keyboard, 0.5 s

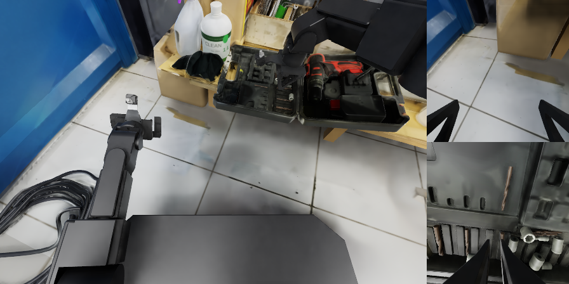R 220 443 467, -3 100 -1, 7 1 100, 13. L -243 516 387, -9 53 84, 99 15 1, 99. Base. Camera 478, 0 87 50, 100 0 0

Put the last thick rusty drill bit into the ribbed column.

R> a2 f3 w4
